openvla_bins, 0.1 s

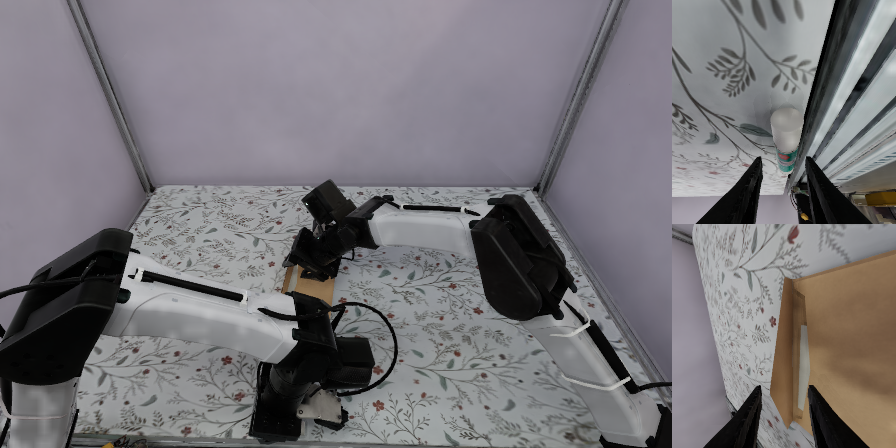R -84 92 803, -60 42 68, 77 54 35, 45. L -105 311 594, -31 74 60, 1 63 -78, 41. Camera 646, -2 -76 -65

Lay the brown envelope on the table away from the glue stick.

128 128 128 128 128 128 128 128 128 128 128 128 128 116
